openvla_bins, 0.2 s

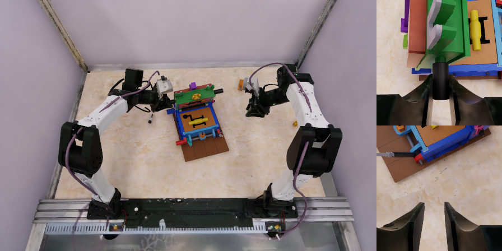R 236 -59 910, -72 19 67, 22 -85 47, 26. L -76 -94 964, 85 -1 53, 25 89 -39, 19. Camera 945, -3 -49 -87

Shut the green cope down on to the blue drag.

128 128 128 128 128 128 80 131 141 127 150 122 131 55
